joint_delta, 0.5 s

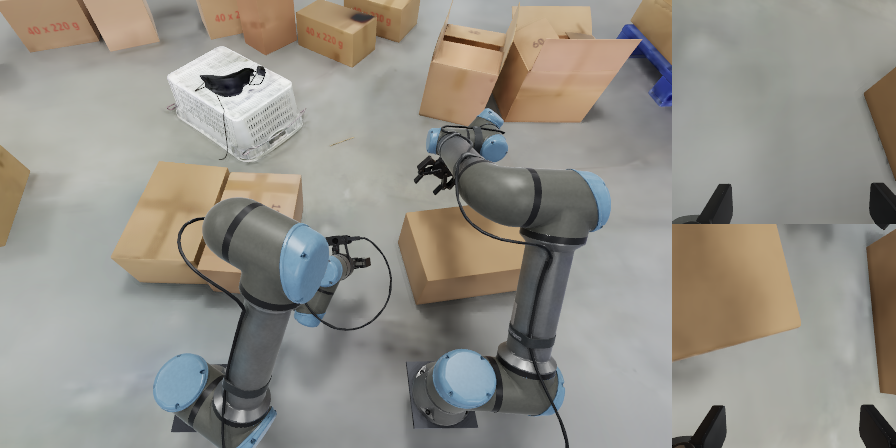R joints -94 -131 -76 -79 121 175, 656 -351 261, -22 54 -81, 13 84 53, 87. L joints -121 -125 -134 25 93 -31, 413 -84 168, 54 -27 -80, -6 -96 28, 88. Camera -153 -23 1222, 56 -1 -83, -1 -100 0

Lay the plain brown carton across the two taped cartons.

R477507502493491534501 L498508517470482550499
